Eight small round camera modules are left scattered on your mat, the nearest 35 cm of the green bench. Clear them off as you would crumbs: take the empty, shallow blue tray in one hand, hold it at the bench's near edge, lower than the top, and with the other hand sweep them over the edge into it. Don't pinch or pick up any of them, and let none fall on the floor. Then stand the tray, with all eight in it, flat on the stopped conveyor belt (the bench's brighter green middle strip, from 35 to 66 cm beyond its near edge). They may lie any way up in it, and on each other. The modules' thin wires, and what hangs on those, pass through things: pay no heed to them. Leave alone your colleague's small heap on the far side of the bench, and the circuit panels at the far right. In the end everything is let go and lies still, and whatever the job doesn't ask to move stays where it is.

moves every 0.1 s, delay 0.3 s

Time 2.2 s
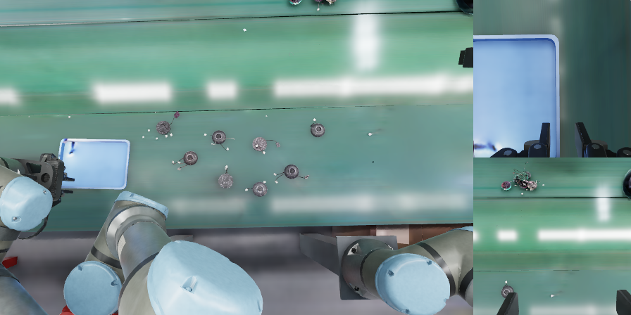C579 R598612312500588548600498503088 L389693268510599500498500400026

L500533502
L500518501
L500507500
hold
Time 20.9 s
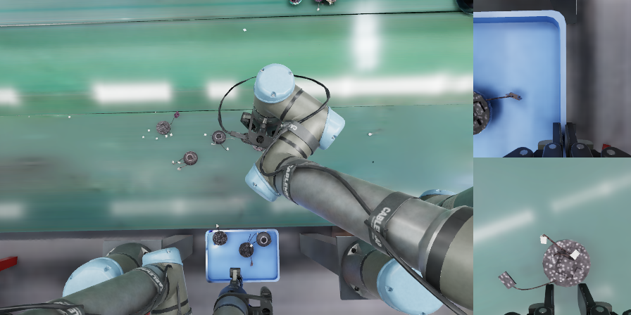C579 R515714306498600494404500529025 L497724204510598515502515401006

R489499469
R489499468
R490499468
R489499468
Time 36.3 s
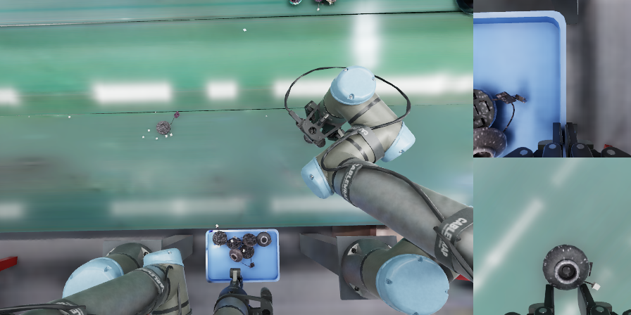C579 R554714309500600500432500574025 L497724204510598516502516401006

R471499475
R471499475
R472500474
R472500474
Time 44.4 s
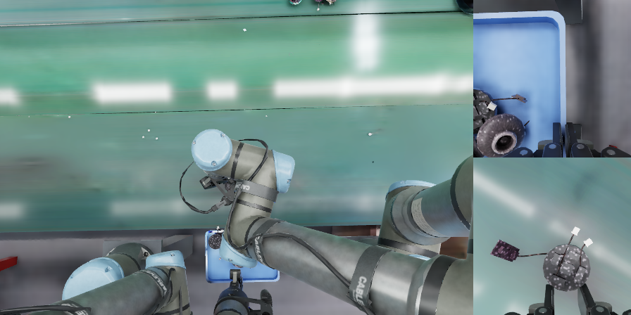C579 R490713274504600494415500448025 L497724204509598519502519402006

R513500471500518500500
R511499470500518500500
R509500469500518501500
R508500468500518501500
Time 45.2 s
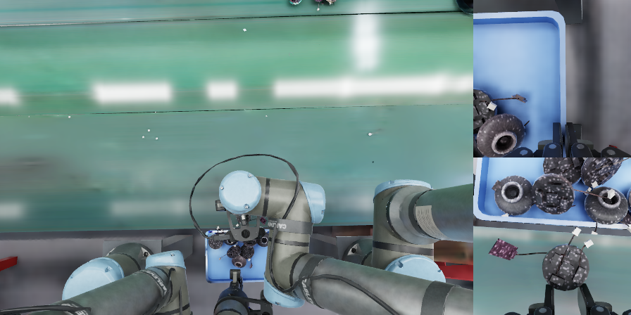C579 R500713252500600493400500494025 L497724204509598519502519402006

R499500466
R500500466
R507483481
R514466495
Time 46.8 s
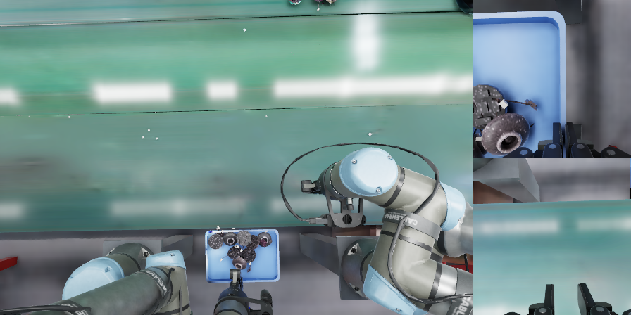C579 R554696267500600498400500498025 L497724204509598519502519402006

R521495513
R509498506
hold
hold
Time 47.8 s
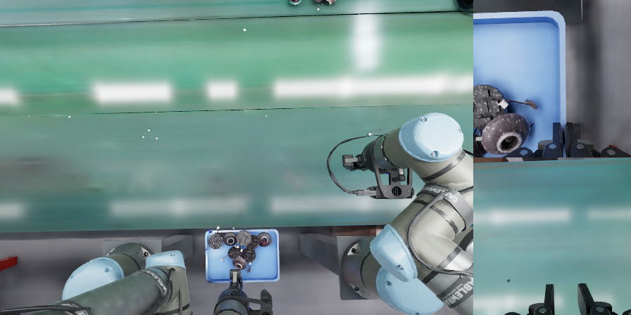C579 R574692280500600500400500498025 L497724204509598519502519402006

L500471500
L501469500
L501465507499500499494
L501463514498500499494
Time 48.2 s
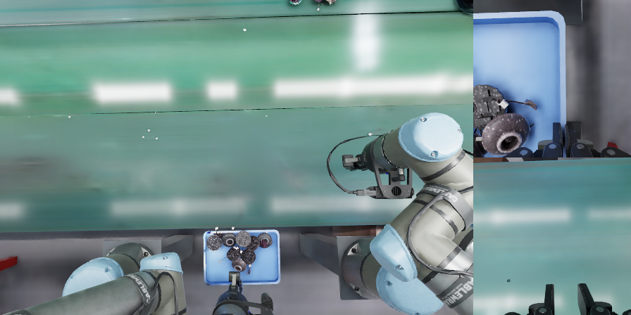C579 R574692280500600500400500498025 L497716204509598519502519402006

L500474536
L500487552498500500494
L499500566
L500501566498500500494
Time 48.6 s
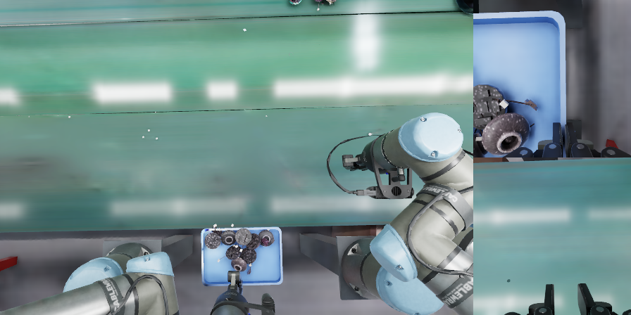C579 R574692280500600500400500498025 L497703208510598518502518402006

L500502566
L499502566498500500494
L500501566
L500501567498500500494
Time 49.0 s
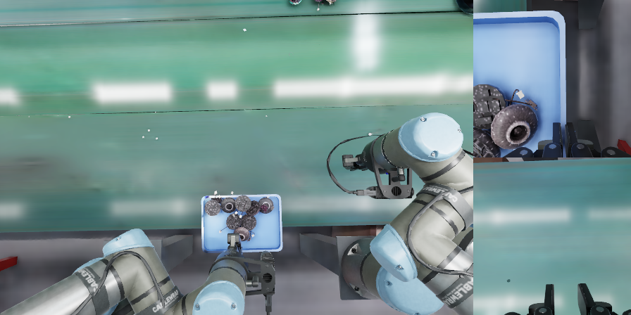C579 R574692280500600500400500498025 L497702230510598516502516401006

L501501567
L501502567498500500494
L501502567
L500502567498500500494
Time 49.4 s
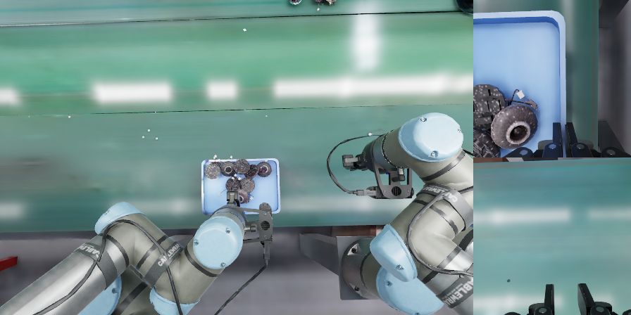C579 R574692280500600500400500498025 L496702257510599514502514401006

L500501567
L500501566498500500494
L500502566
L500502566498501500494
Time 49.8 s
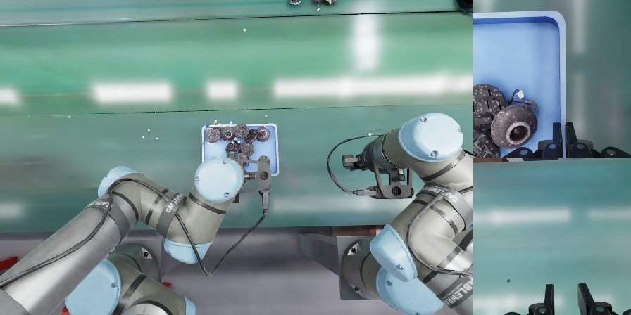C579 R574692280500600500400500498025 L496703279510599512502512401006

L500503566498501500494
L500502566
L500502567498500500494
L500502566
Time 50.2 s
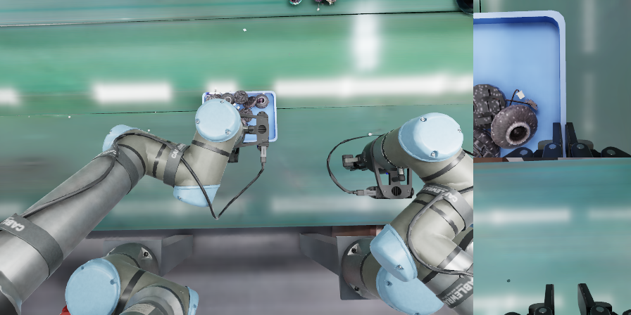C579 R574692280500600500400500498025 L496703303510599510502510401006

L501503565498500500494
L500504564498500500494
L500509552
L500514540498500500494
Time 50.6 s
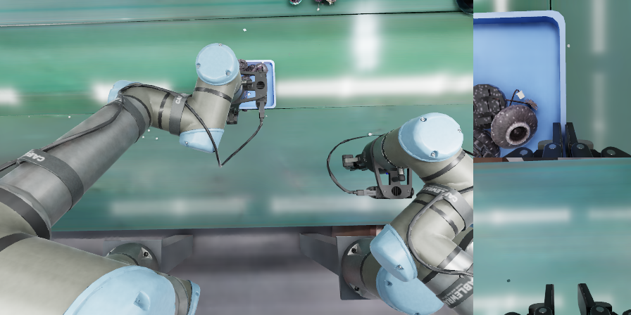C579 R574692280500600500400500498025 L495703327510599508501508400006

L501519519
L500520509498500500494
L500516499
L500513499
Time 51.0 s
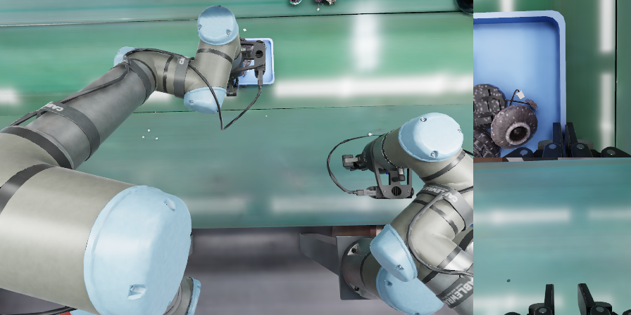C579 R574692280500600500400500498025 L495707345510599506501506400006

L500508499
L500509499
L500506499
L500504499
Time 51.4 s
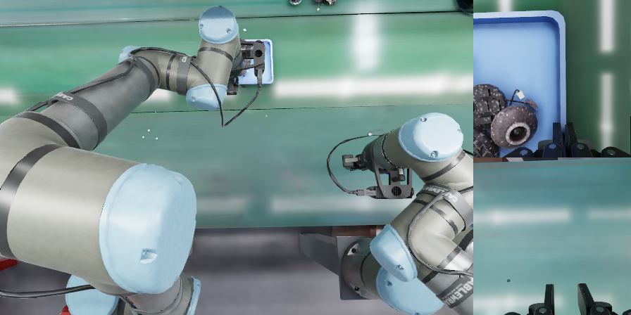C579 R574692280500600500400500498025 L495712346510599505501505400006

L500502499
L500502499
hold
hold
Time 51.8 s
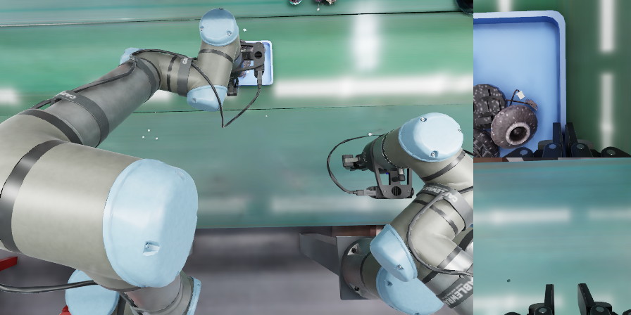C579 R574692280500600500400500498025 L495713346510599505501505400006

hold
L500501499500500500514
L500501499500500500513
L500500500500500500513
hold
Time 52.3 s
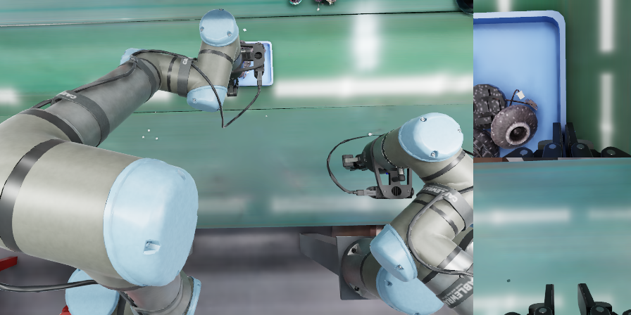C579 R574692280500600500400500498025 L495713346510599505501505400006

L500489500
L500478500
L501467501
L501464501
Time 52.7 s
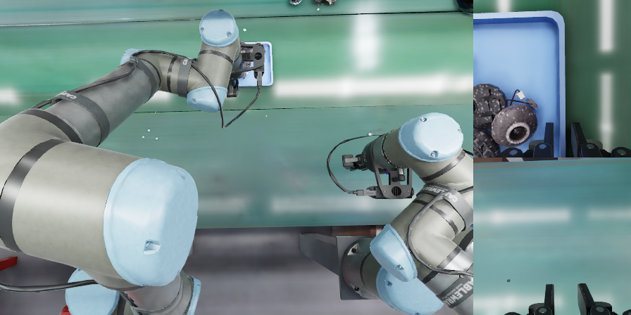C579 R574692280500600500400500498025 L495713346510599505501505400019

L495462500
L490460497
L472464492
L459468487
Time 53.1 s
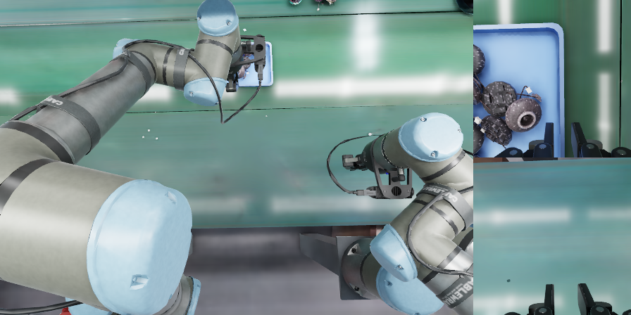C579 R574692280500600500400500498025 L495703346510599505501504400019

L446475482
L445477481
L444479481
L445479482
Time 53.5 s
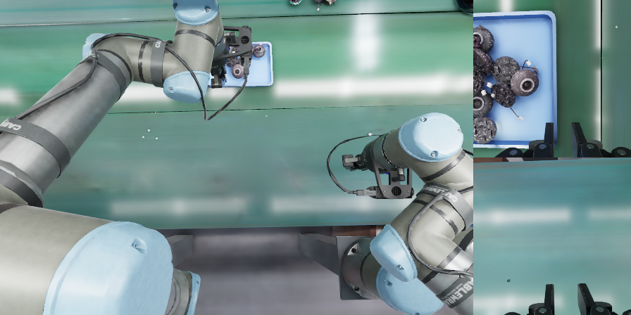C579 R574692280500600500400500498025 L484691342510599505501505400019

L455483485
L464486488
L481493493
L491496496
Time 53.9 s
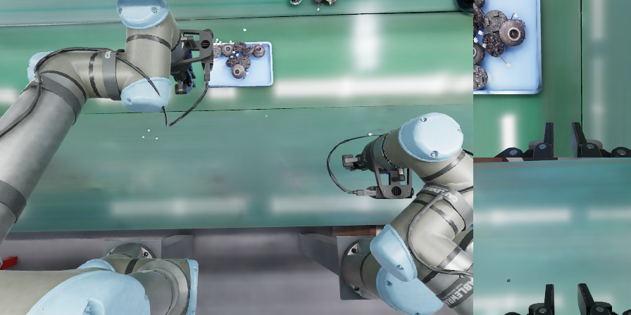C579 R574692280500600500400500498025 L465683335510599505501505400019

hold
hold
hold
hold
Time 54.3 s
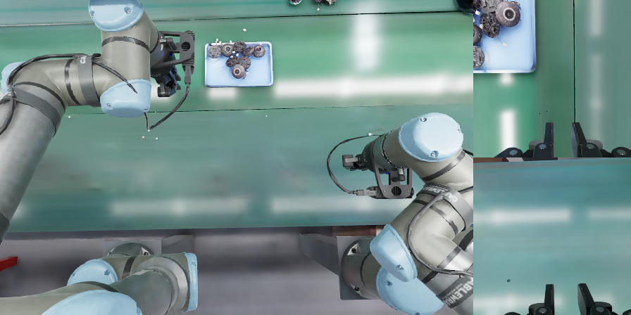C579 R574692280500600500400500498025 L458681333510599505501505400019

hold
hold
hold
hold
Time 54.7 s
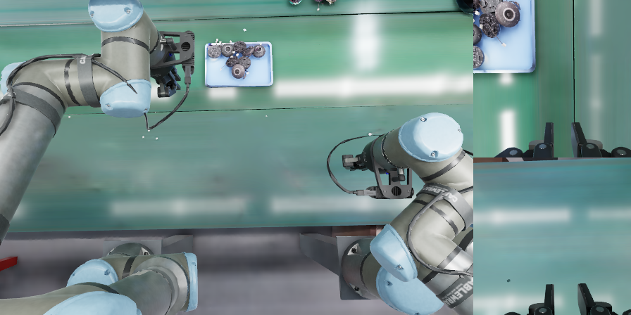C579 R574692280500600500400500498025 L458681333510599505501505400019

hold
hold
hold
hold
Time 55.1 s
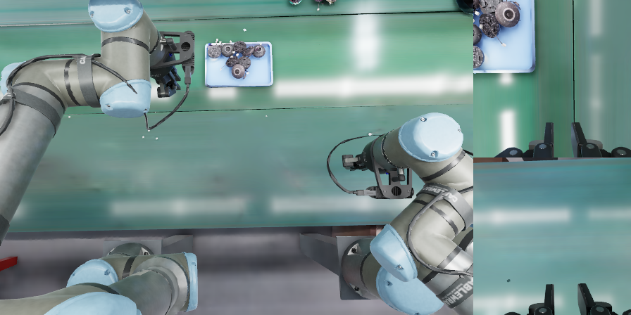C579 R574692280500600500400500498025 L458681333510599505501505400019

hold
hold
hold
hold
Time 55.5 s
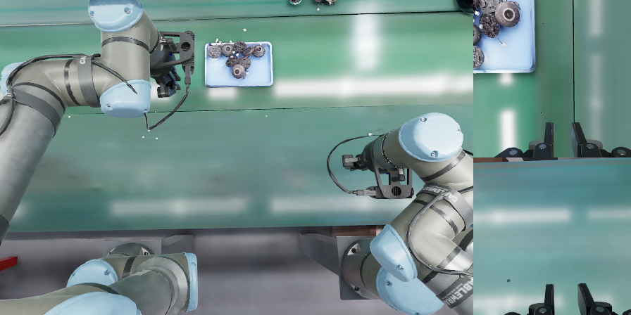C579 R574692280500600500400500498025 L458681333510599505501505400019

done
